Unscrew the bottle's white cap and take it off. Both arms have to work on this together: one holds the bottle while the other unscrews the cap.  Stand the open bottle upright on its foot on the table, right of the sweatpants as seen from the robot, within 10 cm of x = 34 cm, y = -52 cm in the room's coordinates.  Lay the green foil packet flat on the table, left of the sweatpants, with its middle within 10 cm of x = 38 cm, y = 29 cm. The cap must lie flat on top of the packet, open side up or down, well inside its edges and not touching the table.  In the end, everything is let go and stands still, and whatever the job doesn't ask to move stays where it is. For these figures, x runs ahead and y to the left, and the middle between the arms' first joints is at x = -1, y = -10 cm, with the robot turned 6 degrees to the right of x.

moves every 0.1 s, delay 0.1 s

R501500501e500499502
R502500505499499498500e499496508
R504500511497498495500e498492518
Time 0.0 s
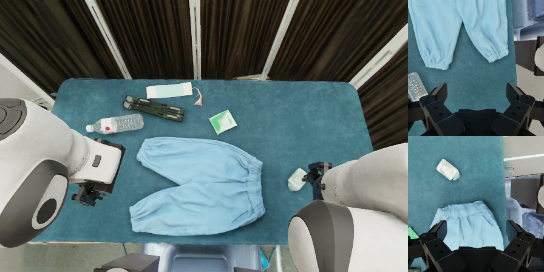C569 R560643264500600501485501401085e542559147 L436644277498600499482499402085e419560161

R507501519495496492500e496487531
R510503528493493489500e495482547
R511507538490491486500e495478564
R510512548488489485500e497476580
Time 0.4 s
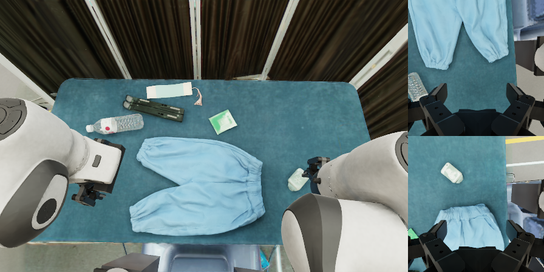C569 R561642269509600499490500401085e542557153 L436644277498600499482499402085e419560161

R507518558486487486500e501478593
R502525566485485487500e505482603
R497533574485483489500e510489611
R490540579485481491500e516498615
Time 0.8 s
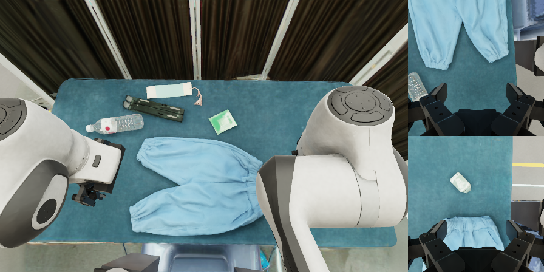C569 R561646284524597491502490401085e542553174 L436644277498600499482499402085e419560161

R483547582486479494500e522508616
R476553584487479498500e527518615
R470558584489479502500e531529612
R464561583491480505500e536539607
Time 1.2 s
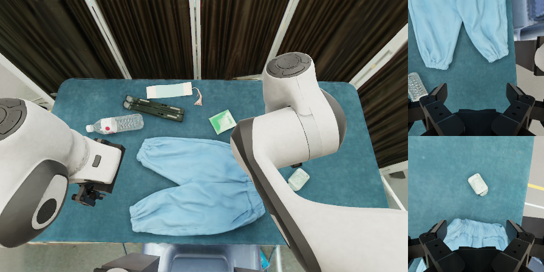C569 R555659305532594486521478405085e547555202 L436644277498600499482499402085e419560161

R461561581493481509500e542548600
R460559578495484513500e546556592
R461556575497487516500e547563583
R464551571498490518500e547569574
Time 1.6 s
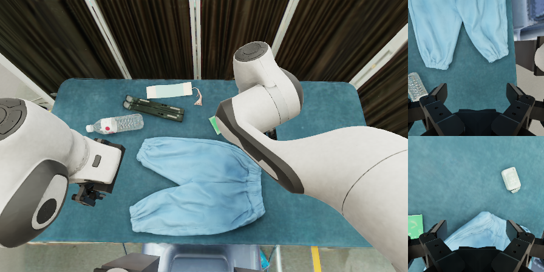C569 R543675326526596487540477411085e557567227 L436644277498600499482499402085e419560161

R470546568500493519500e546572564
R476541564501496520500e544574555
R484536559501499520500e541573546
R491532553501501519500e537571537
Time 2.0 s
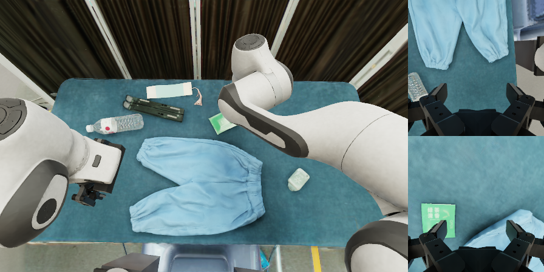C569 R535686344510599490548487413085e568583243 L436644277498600499482499402085e419560161

R497528547501503517500e533567530
R501524540501504515500e527560523
R503521533501504513500e522552517
R503517526501503511500e516542513
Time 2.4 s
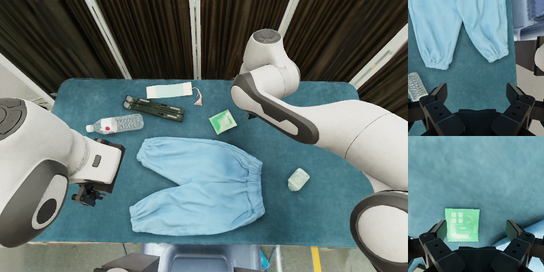C569 R535693355495600493545496411085e577598250 L436644277498600499482499402085e419560161

R502512518500502508500e511532509
R500508510500500505500e506521506
R498505506
R497503503
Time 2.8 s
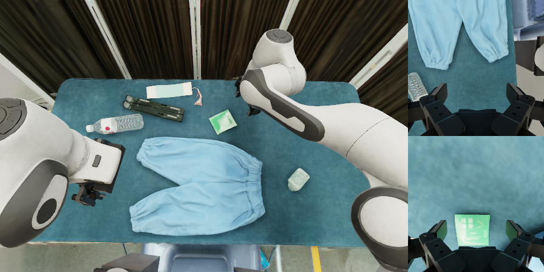C569 R537695359488599494543500410085e580605252 L436644277498600499482499402085e419560161

R498502502
R498503502
R499504501
R499504501
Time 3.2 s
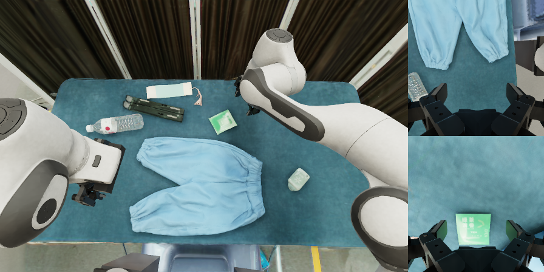C569 R536695359488599494544500410085e580605252 L436644277498600499482499402085e419560161

R499504501
R500503501
hold
hold
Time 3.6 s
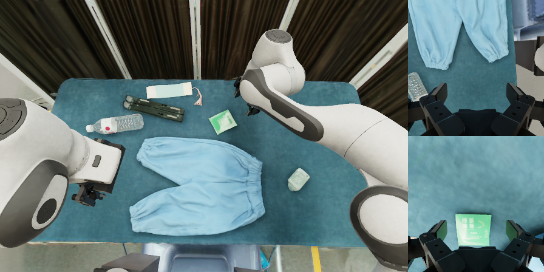C569 R536696360487599494544500410085e580607252 L436644277498600499482499402085e419560161

R500498500
R500498500
R500498499
hold
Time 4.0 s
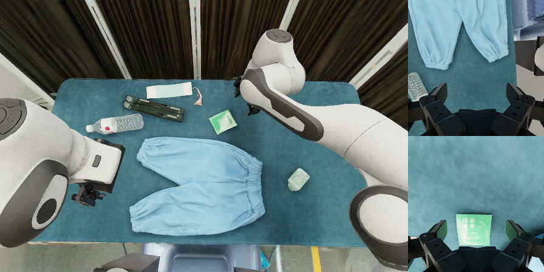C569 R536696360487599494544500410085e580607252 L436644277498600499482499402085e419560161

hold
hold
R501502499500500499460 L508507509500497499460
R501504499500500499460 L517514517500495499460
R500506499500500499460 L526522526500492498460
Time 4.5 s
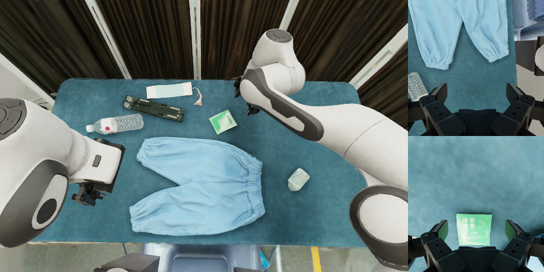C569 R536696360487599494544500410067e580607252 L437644279499600501483500401070e419559163

R500509499500500499473 L534529531499491498470
R499511498500500499488 L536531533498490497486
R499513498 L537531535498490497495
R498514498 L537530536498490497500
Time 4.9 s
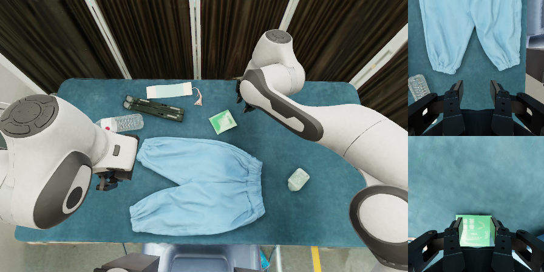C569 R536697360488599493545500411040e580608253 L445651286500600502492502400040e421556173

R498514499 L537529536498489497500
R498512500 L530523528498491497500
R498512500 L531523528498491497500
R498512501 L531523529499491497500
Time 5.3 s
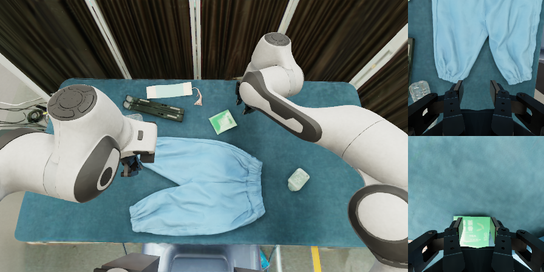C569 R536699359488599493545499411040e580609253 L453658295502600502500502400040e424552186

R498513501 L535525532499490497500
R497511502 L530521526499492497500
R497512502 L531524527498492497500
R497512502 L532525529499491496500
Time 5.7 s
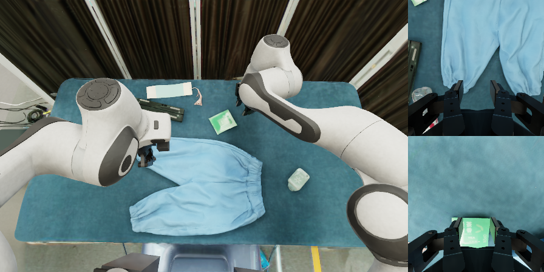C569 R536701359488599492545498411040e580610253 L460664302503600502507502400040e427552198

R497513502 L535527532499490496500
R497512502 L530523526499491496500
R497513502 L532525527498491496500
R497513502 L533526529499491496500
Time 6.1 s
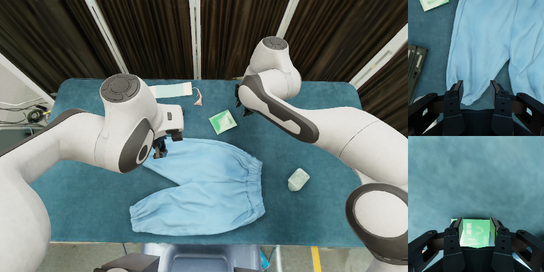C569 R536703359488599492545498411040e580611253 L467670310505600503515502401040e430552209

R497514502 L535527532499490496500
R497512502 L530523527499492497500
R497512502 L531525528499491497500
R497512502 L531526530499491498500
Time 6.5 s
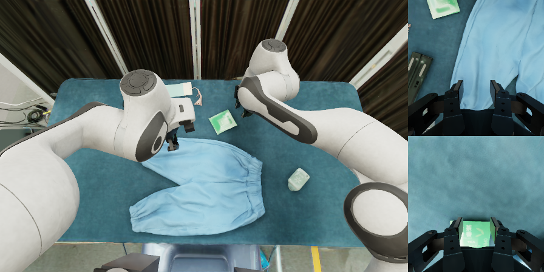C569 R536705359488599492545498411040e580611254 L475676317508600503523501403040e432555220

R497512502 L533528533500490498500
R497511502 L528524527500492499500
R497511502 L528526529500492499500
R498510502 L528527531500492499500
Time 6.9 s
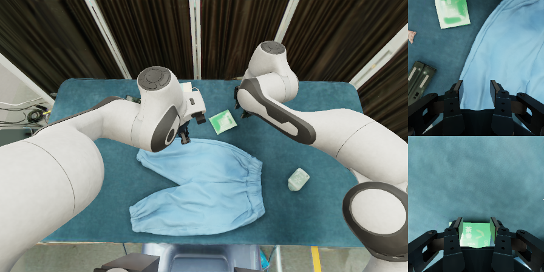C569 R535707358488599492546498411040e580612254 L483682324510599504531500405040e435559230

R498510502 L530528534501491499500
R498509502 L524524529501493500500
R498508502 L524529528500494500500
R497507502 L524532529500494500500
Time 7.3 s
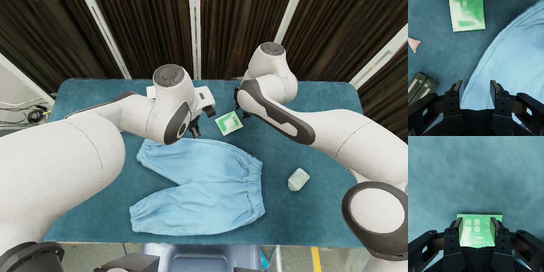C569 R536708358488599492546498411040e580613254 L491688331512599504538500407040e438564239

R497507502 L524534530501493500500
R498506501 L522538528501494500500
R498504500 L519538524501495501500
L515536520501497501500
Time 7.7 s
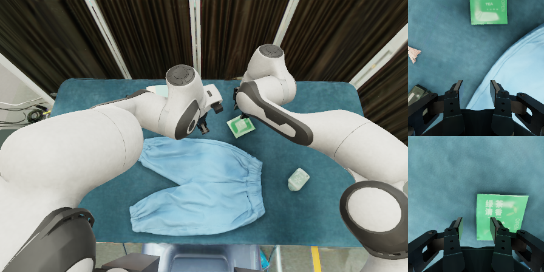C569 R535710359488599494546500411040e580613254 L497696337513599505543499410040e442571247

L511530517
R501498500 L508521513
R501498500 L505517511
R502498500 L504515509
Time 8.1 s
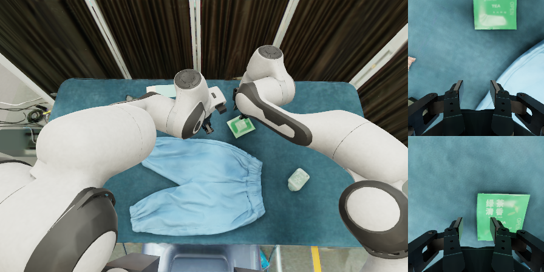C569 R535710359488599494544500410040e580613254 L500703340514599505544498410040e444576252

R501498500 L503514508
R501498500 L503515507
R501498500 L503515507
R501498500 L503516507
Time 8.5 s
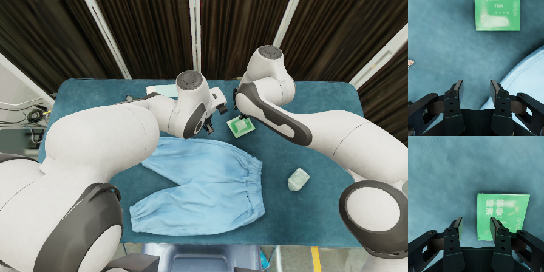C569 R535710359488599494544500410040e580613254 L501706340514599505544498410040e445578254

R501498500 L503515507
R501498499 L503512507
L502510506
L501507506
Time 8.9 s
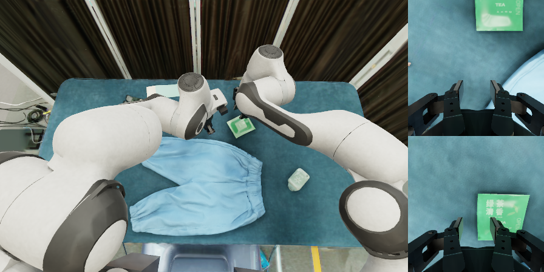C569 R535709359488599494544500410040e580613254 L502708341514599505544498410040e446579255

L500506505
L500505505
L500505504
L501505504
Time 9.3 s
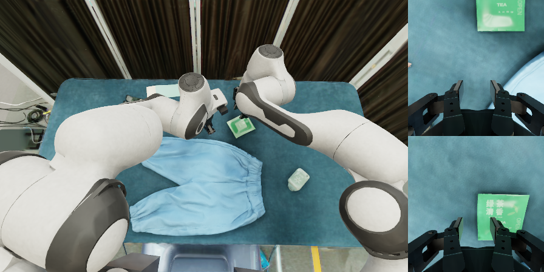C569 R535709359488599494544500410040e580613254 L502709342513599506544499410040e446580256

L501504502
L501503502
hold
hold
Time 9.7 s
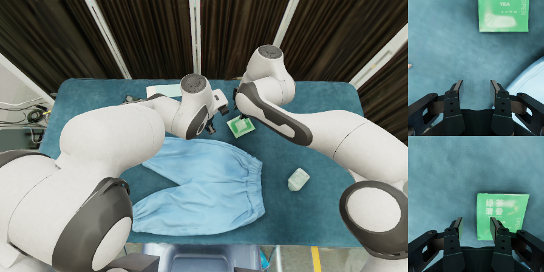C569 R535710359488599494544500410040e580613254 L502710342512599506544500410040e447581256

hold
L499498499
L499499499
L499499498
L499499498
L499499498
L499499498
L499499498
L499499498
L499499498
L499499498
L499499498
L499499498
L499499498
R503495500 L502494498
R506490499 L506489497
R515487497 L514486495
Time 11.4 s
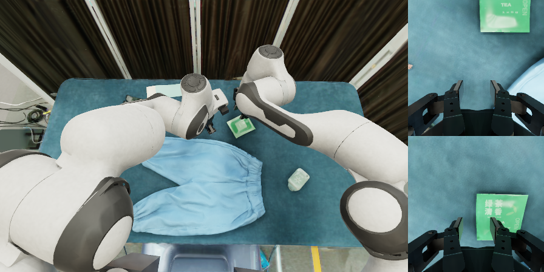C569 R535709359489599494544500410040e580612254 L502710343512599507544500410040e447581256

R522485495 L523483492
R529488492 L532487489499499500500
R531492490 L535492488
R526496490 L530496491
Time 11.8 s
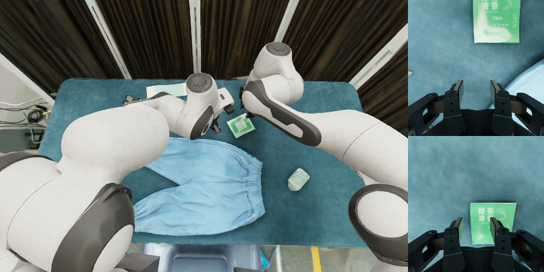C569 R543706358490599494542499409040e583610252 L509706340513599508545501411040e449580254

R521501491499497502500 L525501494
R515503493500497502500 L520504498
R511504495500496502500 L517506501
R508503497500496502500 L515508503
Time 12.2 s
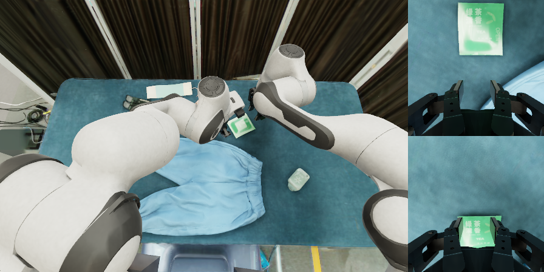C569 R550707355490599493542498409040e587609249 L516705337513599508545501411040e452580253

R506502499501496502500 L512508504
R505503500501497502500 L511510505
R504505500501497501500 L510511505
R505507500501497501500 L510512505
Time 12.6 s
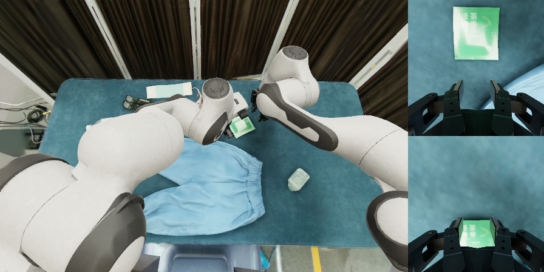C569 R552707355490599493542498409040e588609249 L518706337513599507545501411040e453581253

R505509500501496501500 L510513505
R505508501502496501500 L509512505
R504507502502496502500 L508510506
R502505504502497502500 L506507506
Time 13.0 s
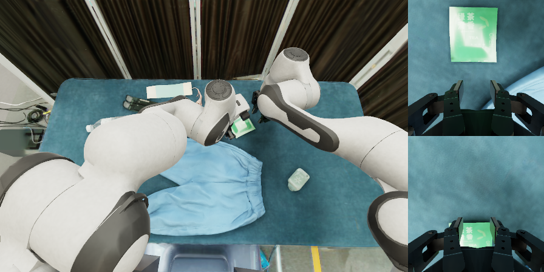C569 R554708353490599492542497409040e589609248 L520708336513599507545500411040e454582254

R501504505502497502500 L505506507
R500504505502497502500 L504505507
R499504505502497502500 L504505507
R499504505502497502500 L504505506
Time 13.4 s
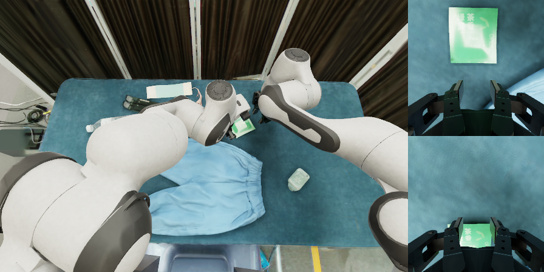C569 R554708354490599492543497410040e589609248 L520709337513599507545500411040e454583254

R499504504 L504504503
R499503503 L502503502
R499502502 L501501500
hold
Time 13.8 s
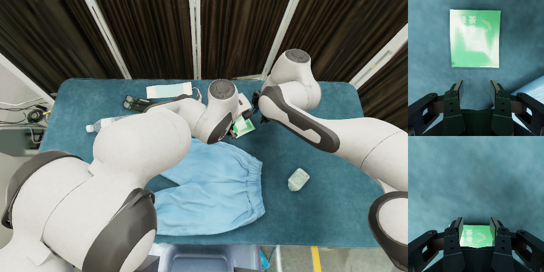C569 R554709354489599493545499411040e589609248 L521710338513599506545500411040e455584255

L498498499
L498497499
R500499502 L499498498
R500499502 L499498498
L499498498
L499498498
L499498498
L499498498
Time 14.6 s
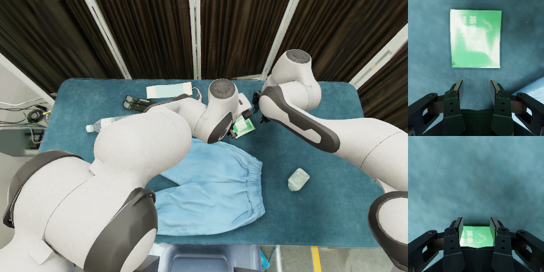C569 R554710355489599494545499411040e589610248 L521710338512599506545500411040e456585255

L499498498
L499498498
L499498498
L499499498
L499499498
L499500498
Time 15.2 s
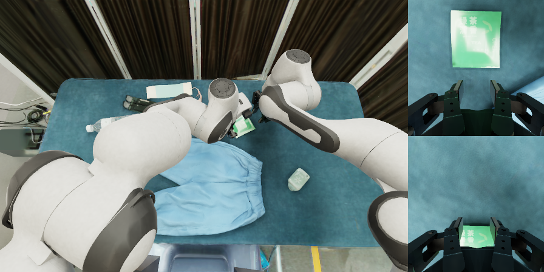C569 R554710355488599494545500411040e589610248 L521710338512599506545500411040e455584255

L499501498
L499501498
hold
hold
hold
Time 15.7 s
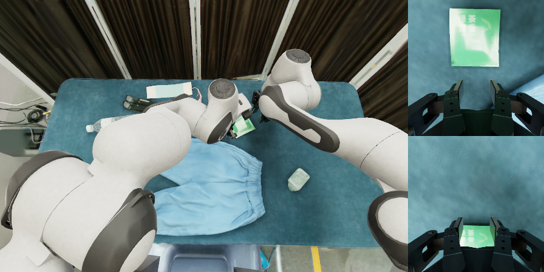C569 R554710355488599494545500411040e589610248 L521710338512599506545500411040e455584255

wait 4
R502506500500502499500 L502506502
R504512500 L503512503500502500500
R504512500500503499500 L503512503
R504514500 L503515504
R503515501 L504518504
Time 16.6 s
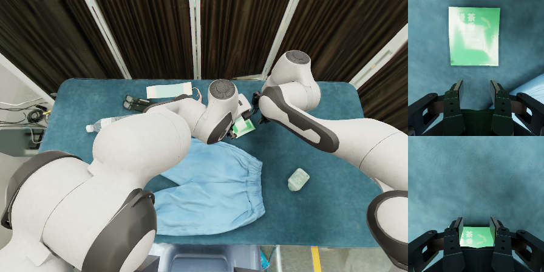C569 R554712354488599492545499411040e590611249 L521711337512599506545500411040e455584255

R503511502 L504516505
R502510504502502499500 L505516506
R502509505502502499500 L505515507
R502509505502502499500 L505514508
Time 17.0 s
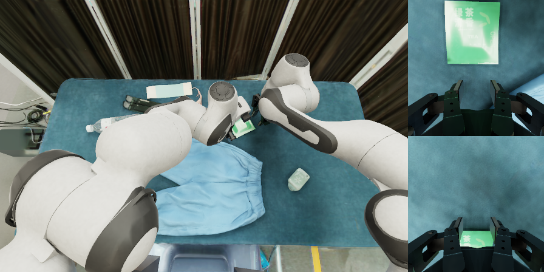C569 R554714353487599491545498410040e590613249 L520713336511599505545499411040e456585256

R502510505502502498500 L505514508
R502510505503502498500 L505514509
R502510505503502498500 L506514509
R502509504503502499500 L506514509
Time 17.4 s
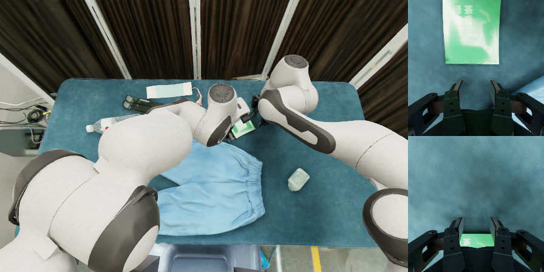C569 R554716354488599492545498411040e590614249 L520715336511599505545499411040e456586256

R502509504502502499500 L506514509
R502507504502502499500 L506513510
R502505504502502498500 L506511510
R502505504502502498500 L506509510
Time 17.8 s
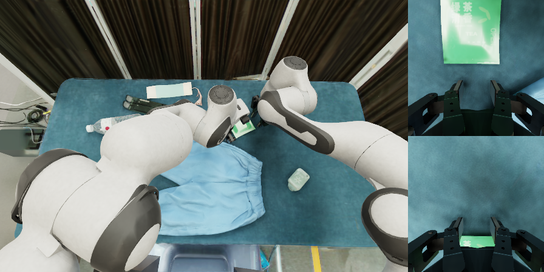C569 R554717354488599492545498410040e590614249 L520717336511599505545499411040e456587257

R502505504502502498500 L506508510
R502505504502502498500 L506508510
R502505504502502498500 L506508510
R502505504502502499500 L505507510
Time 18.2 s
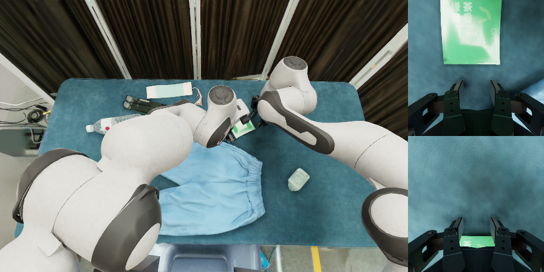C569 R554717354488599492545498410040e590614250 L520717336512599505545499411040e456588257

R503505503502502499500 L504506508
R503504503 L503504505
R503504502 L502504503
R503504502 L502504501
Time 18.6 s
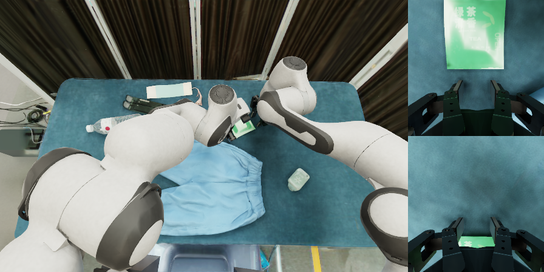C569 R554717354488599492544498410040e589614250 L521718338512599506544500410040e457589258

R503504502 L501504501
R503504502 L501504500
R502502502 L502502501
R501500502 L503499501
R499500500 L505499502
R500500500500500500500 L500500500
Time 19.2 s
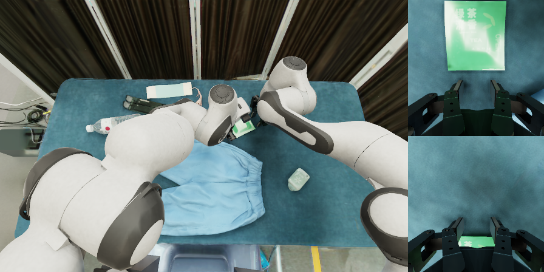C569 R554717354488599492544498410040e589614250 L522718339512599506544500410040e457589258

hold
L494500496
L494500496
R499500500501501500500 L496500496
R498500501 L498500495
R496500499 L500500497
R493500497 L503500498
R491500496 L505499499
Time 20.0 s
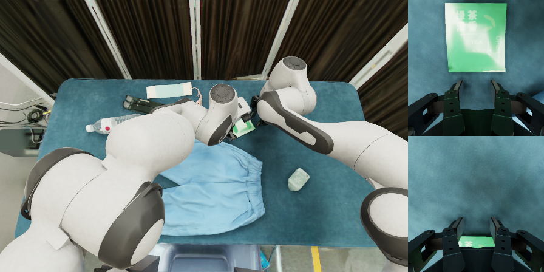C569 R554717354488599493544499410040e589614250 L522718339512599506544500410040e457590258

R488500494 L508499501
R487501492500501501500 L509498502500500499500
R486501490 L510498502
R485501488499501503500 L509497502500499498500
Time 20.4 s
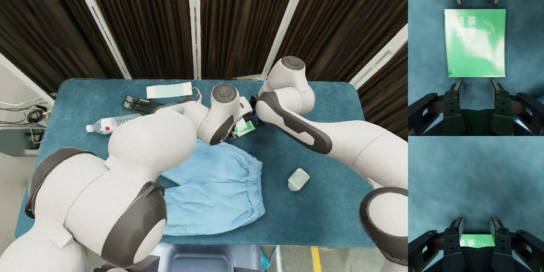C569 R552717355488599493544499410040e589614250 L524717340513599507543501410040e458591259

R484501487499501503500 L510496502
R485500487498501503500 L507496500
R485500487498501503500 L506497498
R484497486498501504500 L506492498500499497500
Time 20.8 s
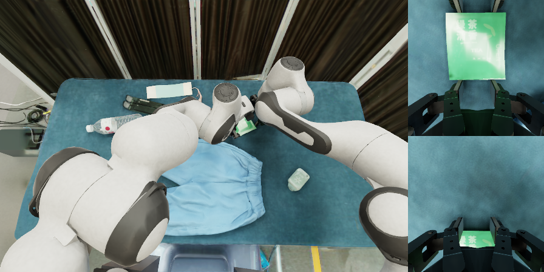C569 R552717355488599494543500410040e589614250 L525717341514599508543501410040e458591259

R484494486498501504500 L507488499500499497500
R482487485497501505500 L508477499500499496500
R481481484497500506500 L509466500501499495500
R480470483496500508500 L511454501501499493500
R478461481495500509500 L512444500502499492500
R476457479494500510500 L512440498501499491500
R474457476493499509500 L512440495501499491500
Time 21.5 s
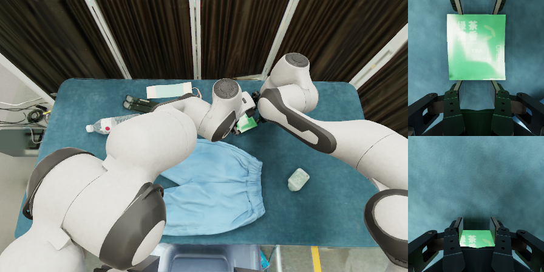C569 R553710357485599496541502409040e590612249 L526710344516598510542503409040e457588257

R473469475493497508500 L511453493500499492500
R472480474493496507500 L510465492500499493500
R472490474493496507500 L510476491499499494500
R473494474493496507500 L511482491499499494500
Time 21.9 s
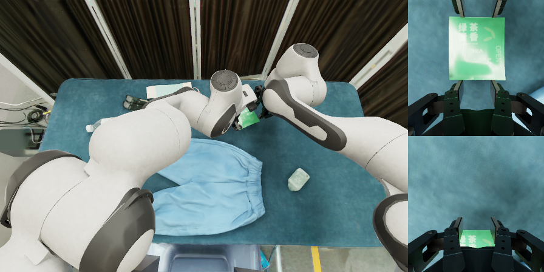C569 R553704357483598495540503408040e590609247 L526702344517598511542503409040e455584255

R473495474493496506500 L511483492499498494500
R473494475493496507500 L511483492499498494500
R473494475494496507500 L511483493499498494500
R473494476494496507500 L511482493499499494500
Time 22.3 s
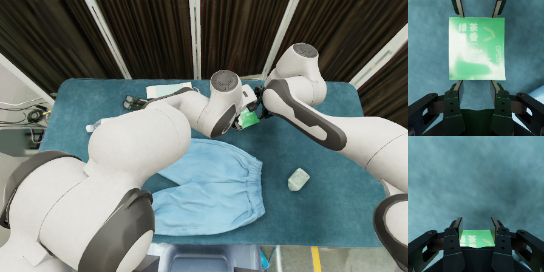C569 R553704356483598495540502409040e590609247 L526702343517598511542503409040e454583255

R473494476494496507500 L511482493499499494500
R469489474494497507500 L506478492499499494500
R464484472494497507500 L502475490499499494500
R458478470494497506500 L496470487499499494500
R454474467494497506500 L491466485499499494500
R447470463494498505500 L484464481499499494500
R442468459493499505500 L479463477499500494500
